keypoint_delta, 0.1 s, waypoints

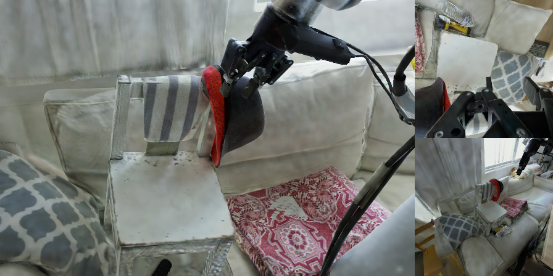R 52 513 759, -48 88 -8, -77 -46 -44, 50. Camera 1153, 0 63 77, 100 0 0

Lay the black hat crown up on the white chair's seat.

R518514518486496509489492507
